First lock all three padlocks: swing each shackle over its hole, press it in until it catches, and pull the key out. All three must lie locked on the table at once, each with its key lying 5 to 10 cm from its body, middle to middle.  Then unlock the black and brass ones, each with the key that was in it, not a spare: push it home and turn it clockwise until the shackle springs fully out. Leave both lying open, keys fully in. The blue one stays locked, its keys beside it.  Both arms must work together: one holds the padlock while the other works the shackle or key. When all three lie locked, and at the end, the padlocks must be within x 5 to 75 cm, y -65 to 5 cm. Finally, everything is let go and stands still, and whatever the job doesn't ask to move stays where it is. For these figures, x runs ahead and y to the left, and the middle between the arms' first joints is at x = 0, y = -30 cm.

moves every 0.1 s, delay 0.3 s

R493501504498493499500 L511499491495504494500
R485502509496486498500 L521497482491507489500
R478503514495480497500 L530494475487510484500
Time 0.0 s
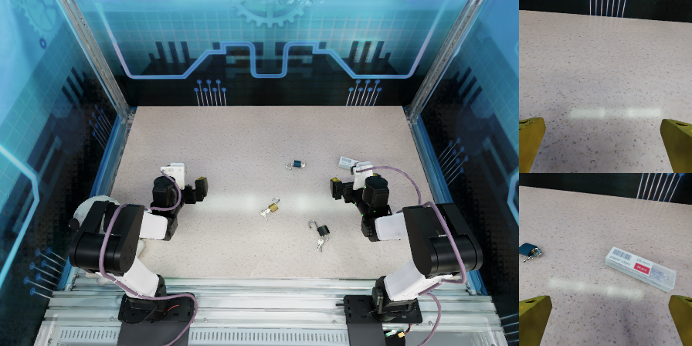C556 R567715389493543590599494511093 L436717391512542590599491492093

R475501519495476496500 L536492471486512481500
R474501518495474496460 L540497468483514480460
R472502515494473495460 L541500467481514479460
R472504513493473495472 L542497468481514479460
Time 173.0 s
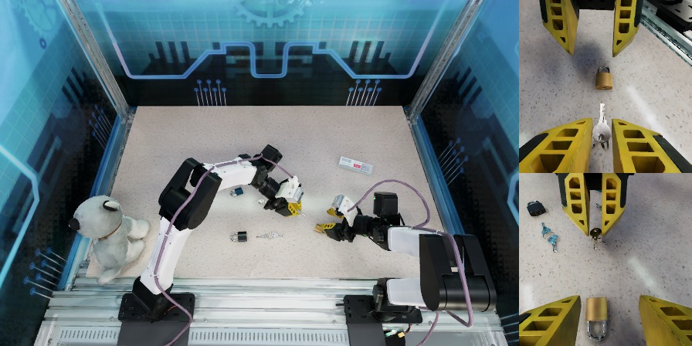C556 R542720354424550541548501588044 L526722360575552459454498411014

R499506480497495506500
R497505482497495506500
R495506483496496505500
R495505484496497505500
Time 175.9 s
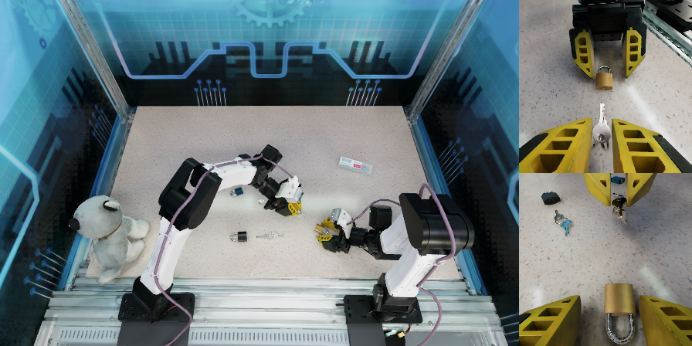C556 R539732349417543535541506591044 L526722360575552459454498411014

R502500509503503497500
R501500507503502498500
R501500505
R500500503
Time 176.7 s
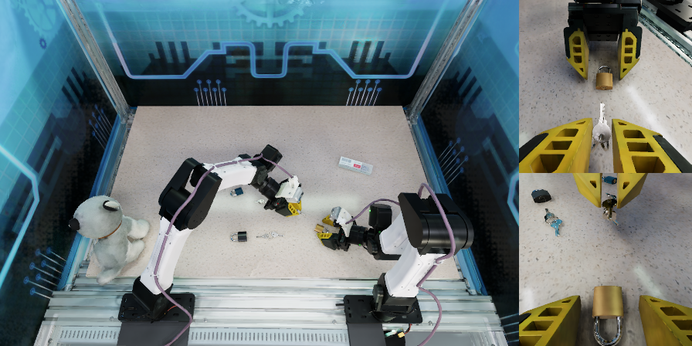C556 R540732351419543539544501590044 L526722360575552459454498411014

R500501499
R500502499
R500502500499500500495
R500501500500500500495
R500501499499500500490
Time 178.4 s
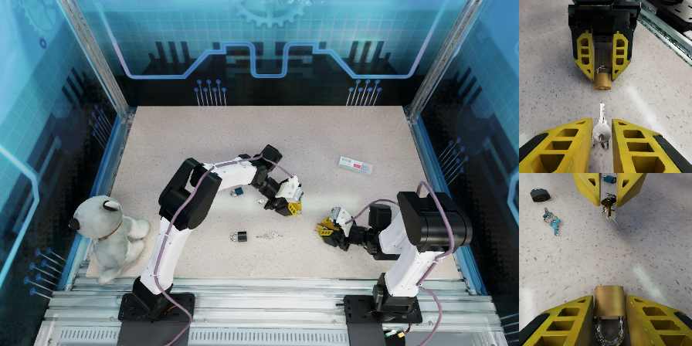C556 R539732351419544539544502590024 L526722360575551459453498412014

R476475525489505505500 L472495518504503495500
R473482527486507506500 L475498512504505495500
R481485524489507505500 L482501506503504497500
R485487523491508504500 L485502504502504497500
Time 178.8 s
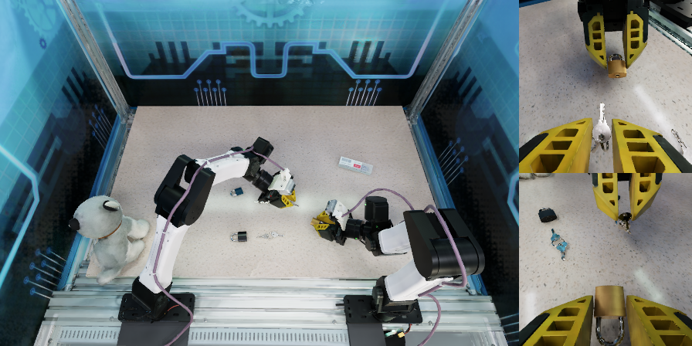C556 R534724353418543537542503591024 L520718367578549462454506411014

R487486523493507504500 L485505502500503498500
R486485523494506504500 L485505503500503498500
R487485522496505504500 L486505504
R489486519497504503500 L488506504498502499500
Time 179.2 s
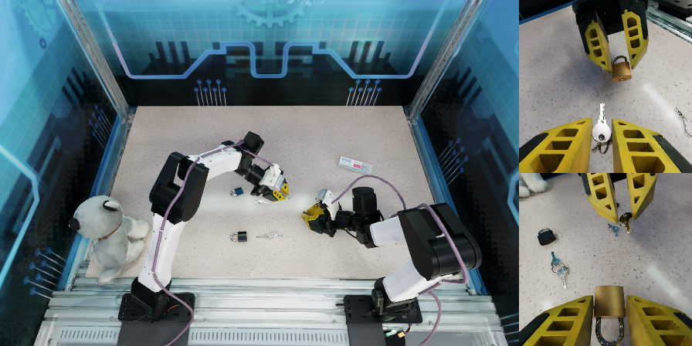C556 R527721358417544535545517587024 L516716371580547463451516414014

R491488517498504503500 L490508501497502500500
R491487517499503502500 L490510500496501501500
R492487517500503502500 L489512499495501501500
R492486517501503502500 L489511500495501501500
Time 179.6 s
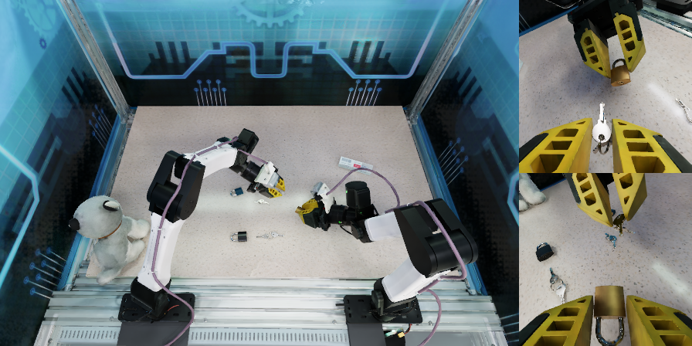C556 R524719361417544534548525584024 L513714373582545464450523416014

R492487516501503502500 L490511500495500501500
R494489514501502502500 L491511499494500502500
R496489513502501502500 L493512498494500503500
R498489513503501501500 L494512497493500503500
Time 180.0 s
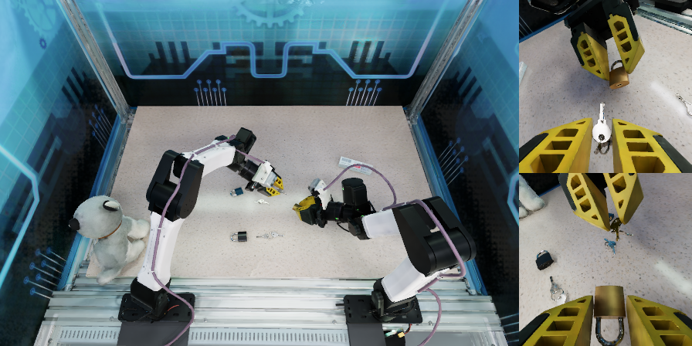C556 R521718363417544534549528582024 L512714374582544464450526418014

R498489512504501501500 L494512497493500503500
R498488512504501501500 L494513497493499503500
R498488512505501501500 L494513497493499503500
R498490510504501501500 L495511497493499503500
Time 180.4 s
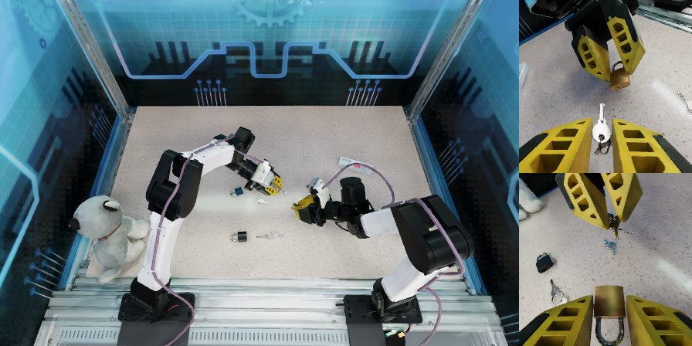C556 R521718363417544534549531581024 L512713375582544464449527418014

R499493506503501501500 L496507497495499502500
R500496503 L498502498
R500496503
R499496502
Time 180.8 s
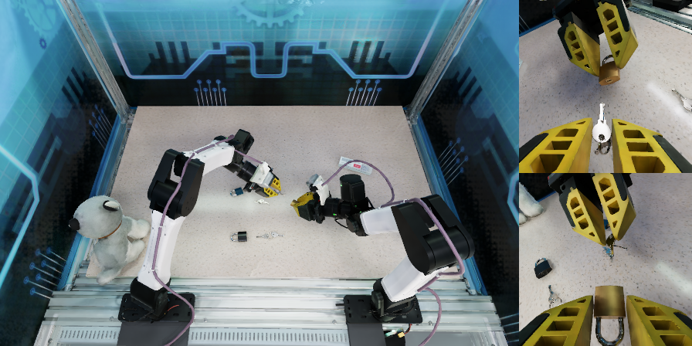C556 R520716365417543535550529582024 L510716374581544462449522417014

R499496502
R499496502
R500496502
R500496502
R500497501
R499498501
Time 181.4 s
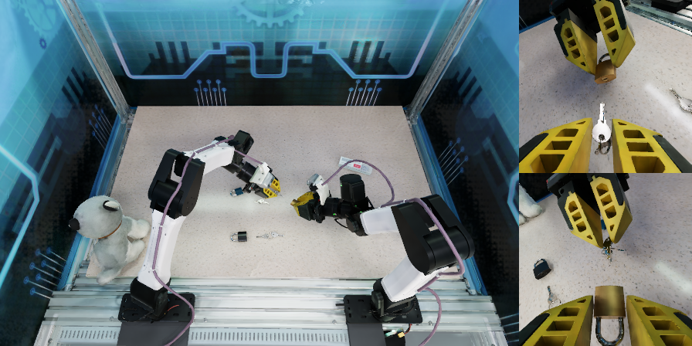C556 R520716366417543535550529581024 L510717374581544462449521416014

hold
hold
hold
hold
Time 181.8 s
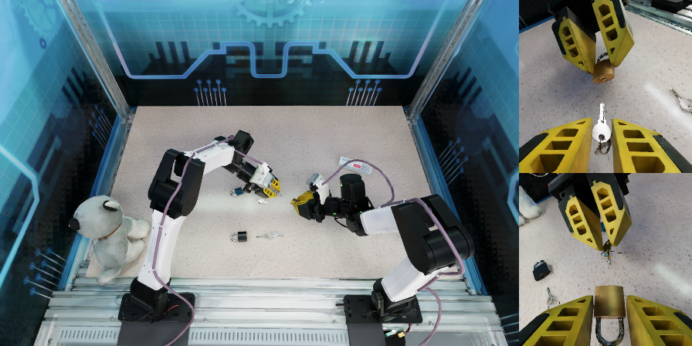C556 R520716366417542536550528582024 L510717374581544462449521416014

hold
R500500499503497498500 L502499499494499504500
R500500499506494496500 L503499499487497508500
R500500499509492495500 L505499498481495512500
R499501498510490494500 L506503498477494514500
R500504495509489493500 L505510494474494517500
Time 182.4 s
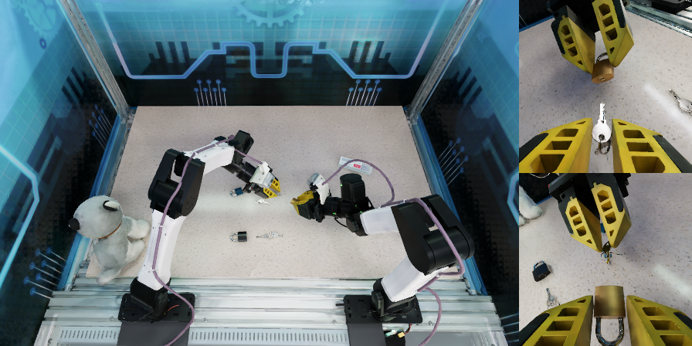C556 R520715367417542536550527582024 L510716374581544461450518415014

R500506493509488493500 L504514492472494518500
R501507492508488493500 L505514490472495519500
R501508491508488493500 L506512489473495519500
R502508492504491495500 L505511488480498515500
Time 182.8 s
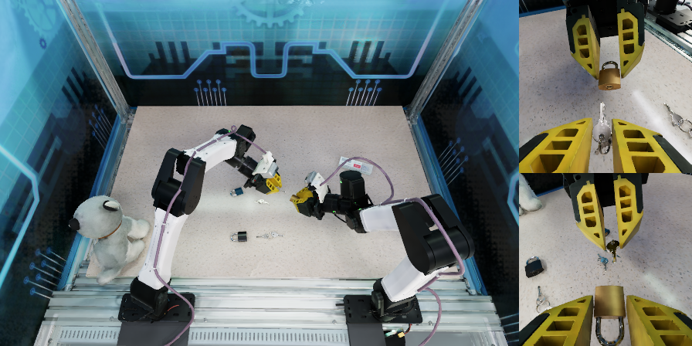C556 R520714368417541537546515588024 L511713376580544460454502411014

R502508492500493497500 L502512488486499512500
R502508492497496498500 L501512490492501509500
R502508492496496499500 L501512492495502507500
R502508492495497499500 L502513494497502506500
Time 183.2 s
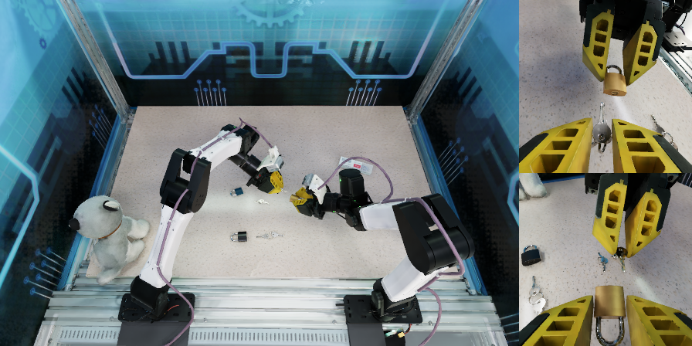C556 R519714368416542535538501592024 L512714375577544454462475411014

R502508492495497499500 L502513495498502505500
R502507493495498499500 L502512495499502505500
R501506495497498499500 L501508497499502503500
R500504497 L500503499
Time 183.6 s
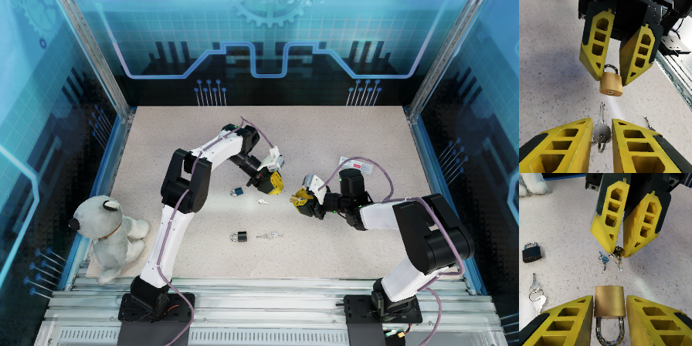C556 R520714368416543533537500593024 L512714374576544453464469412014

R500502499
hold
hold
hold
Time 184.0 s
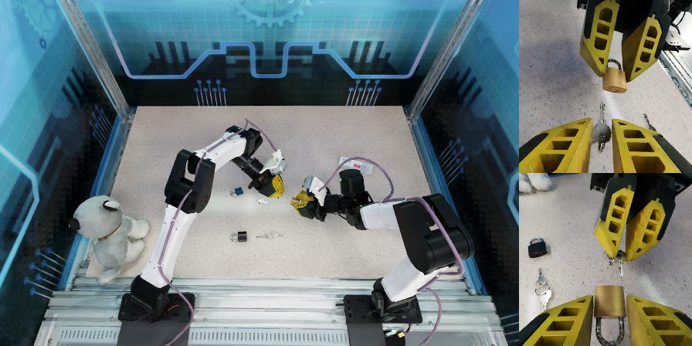C556 R520715366416544530535502594024 L513717373574546451463466413014

hold
hold
hold
hold
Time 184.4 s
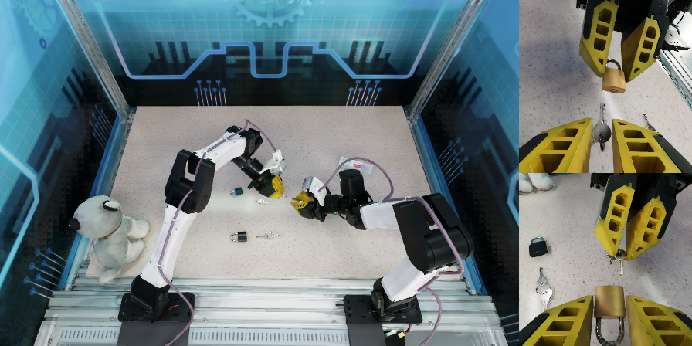C556 R520716366416545530535503594024 L512717373573546450463466414014

hold
hold
hold
hold
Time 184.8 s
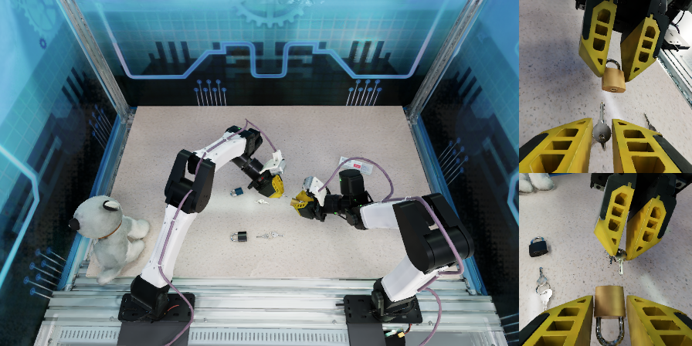C556 R520716366416545530535503594024 L512717373573546450463466414014

hold
L501499497501499499500
L502498494502499497500
L503498492502498496500
L505490497505498495500
L508480503507498494500
L509475506508499493500
L508476505507499494500
L507479503505499494500
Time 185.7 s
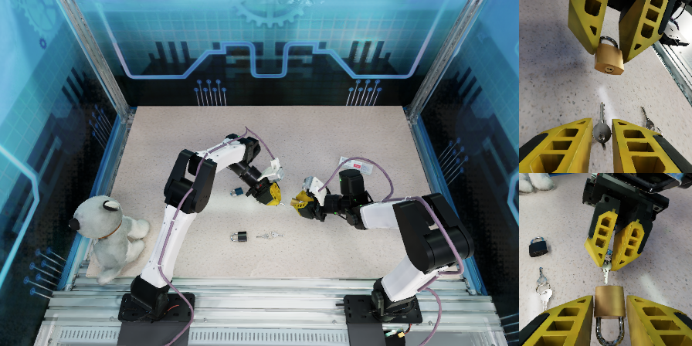C556 R520716366416545530535503594024 L511723369573546449465462415014

L507480502505499495500
L507482501504500495500
L505487501503500496500
L503496500
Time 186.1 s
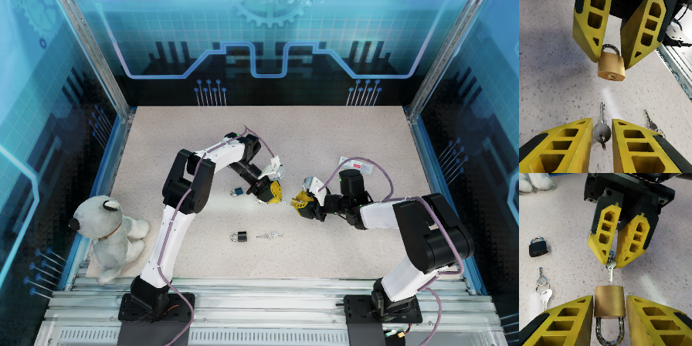C556 R520716366416545530535503594024 L511721371574546451464465413014

hold
L499503500
L499502500
hold
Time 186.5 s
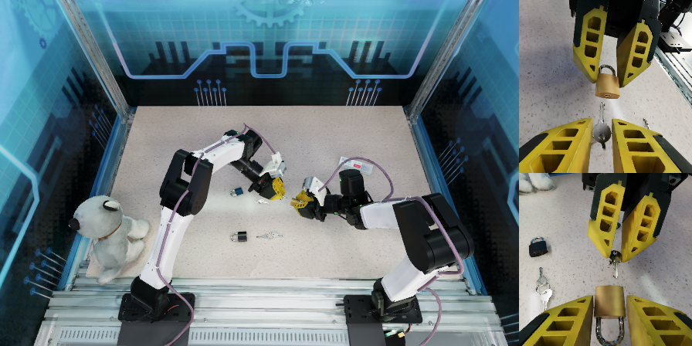C556 R520716366416545530535503594024 L513716371576545453463470412014

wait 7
L501501498
L503501495499501501500
L504501494
L506500493500503500500
L508501491500503500500
L507500492500503500500
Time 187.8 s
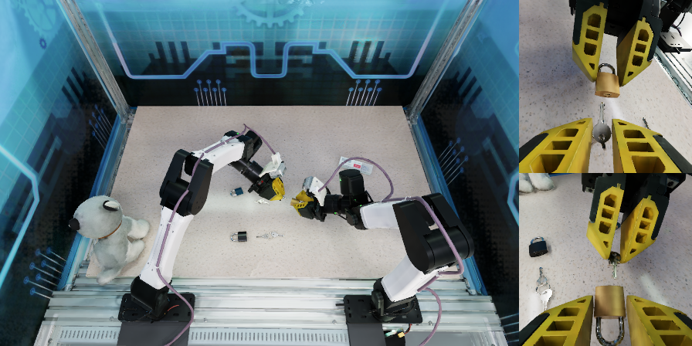C556 R520716366416545530535503594024 L513716371576545453463470412014

L505500494
L503500496
L502500498
L502500498
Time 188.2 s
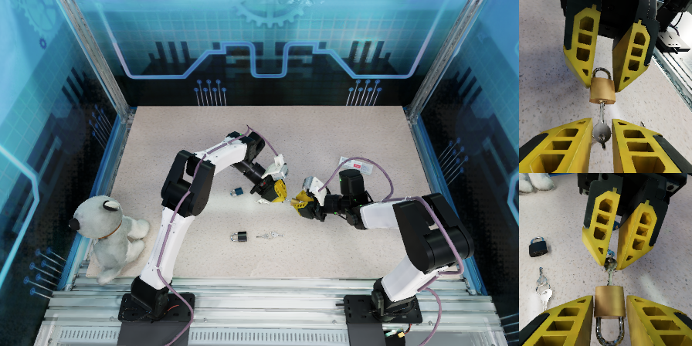C556 R520716366416545530535503594024 L515716369575545451461470413014

L502500498
L502500498
L502500498
L502500498
L502500498
L501500498
L501500498
L501500499
L501500499
L501500499
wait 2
L501501498
L500501498
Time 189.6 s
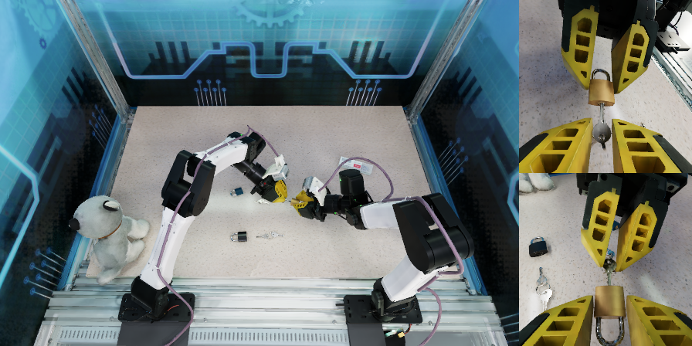C556 R520716366416545530535503594024 L515716368575545451461470413014

L500501498
L500501498
L500501498
L500501498
L500501498
L500501498
L500501498
R498498500501500501500 L505500496501499499500
R497496501 L509498495504499497500
R497496501502499501500 L510498495504498497500
R496493502503499502500 L513494494505499496500
R495490503505499502500 L515491494505500496500
R495488504505499503500 L517490493505502495500
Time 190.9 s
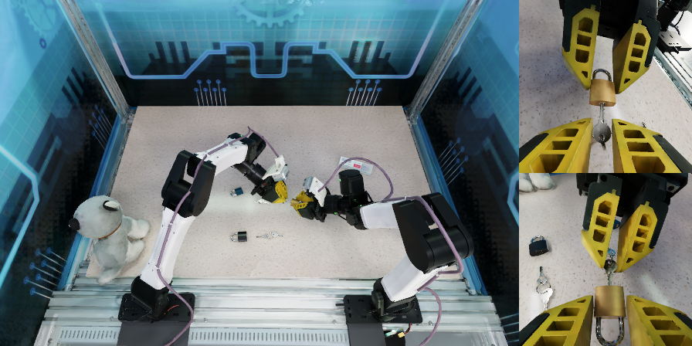C556 R520716366416545529535504594024 L515717368575545452462470413014

R494488504506498503500 L519489492505502495500
R493487504506498503500 L520489490504503495500
R492486504506498503500 L520488489504503495500
R492485503507497504500 L519488488504504494500
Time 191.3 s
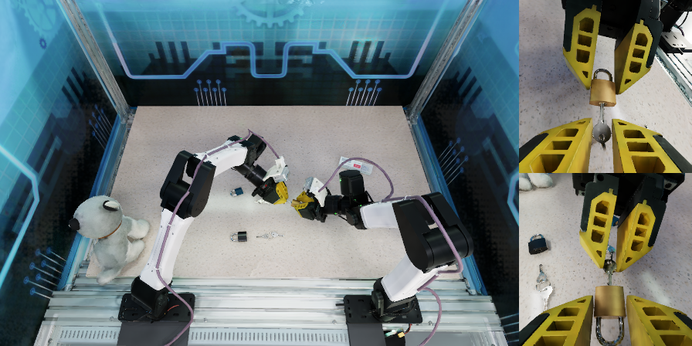C556 R521717366416546529535505593024 L516718368576545453464470412014

R491485503507497504500 L519487489504504494500
R491484503507497504500 L519487489504504493500
R491484504507497504500 L519486489504504493500
R491484503507497504500 L519487489504504493500
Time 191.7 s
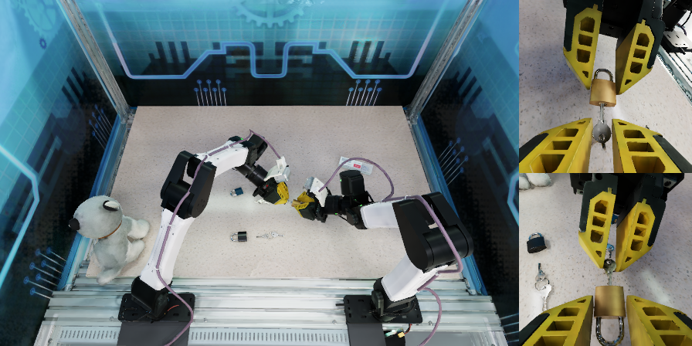C556 R521718366417547530536505593024 L517718368576546454464470412014

R491484503507497504500 L519487489504504493500
R491484504507497504500 L518486489504504493500
R491484503507497504500 L519486489504504493500
R490483504508497504500 L522485487504505492500
R489481504509496505500 L524484486504505491500
R489481504509496505500 L526484486504506491500
R489481504504496506500 L526484486509506489500
R489481504499496508500 L525483485513506487500
R488481504495496510500 L524483485517506485500
R487479505493495511500 L523480486520505484500
R487475509502496508500 L522478490512505487500
R489477509511497504500 L515480495502503492500
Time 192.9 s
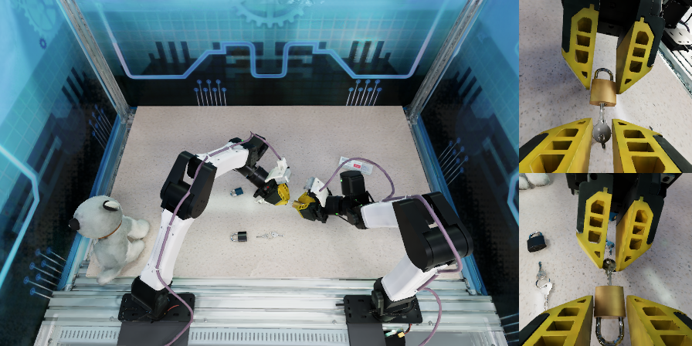C556 R522719365417548528537510593024 L517720368576547455464474411014

R490478510518498501500 L516481496494503495500
R491478510522498500500 L516482495490503497500
R491479508525498498500 L517484494485503496500
R491480505527497498500 L516485491482503496500
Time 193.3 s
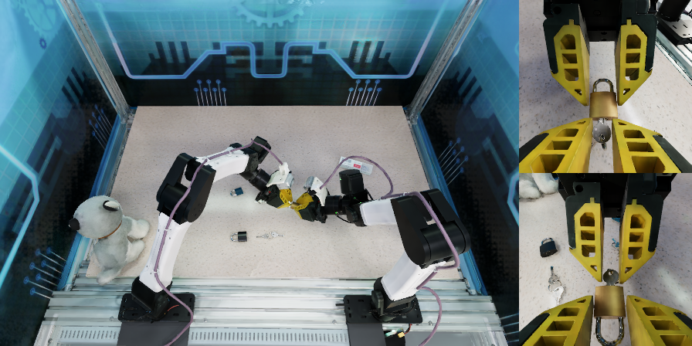C556 R520718364414545524534517592024 L519719366576549458461482410014

R490480503529497497500 L515485489480503496500
R488479501529496497500 L514485488479502496500
R488479501520495500500 L512485487487502492500
R487479501512495503500 L512484486496502489500
